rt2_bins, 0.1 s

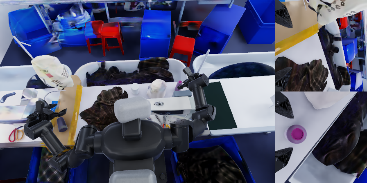R 575 -434 88, 38 31 -87, 63 -78 0, 72. L 373 551 199, 71 -41 -57, -48 -88 3, 92. Camera -188 -27 1308, 51 -1 -86, -5 -100 -2

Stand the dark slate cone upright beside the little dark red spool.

0 126 127 132 128 128 128 50 128 128 128 128 128 128 0
